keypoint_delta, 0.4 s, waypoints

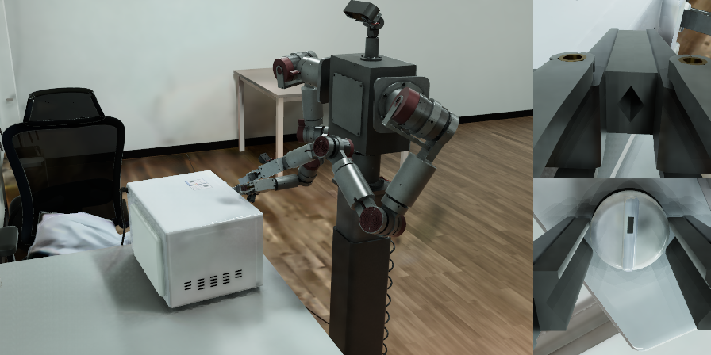R -167 798 2023, -90 0 -44, 39 -50 -78, 38. L -71 680 1842, -66 50 56, 65 0 76, 0. Camera 977, 0 34 94, 100 0 0

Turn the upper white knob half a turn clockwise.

R499500500518490464481511538 L500500500
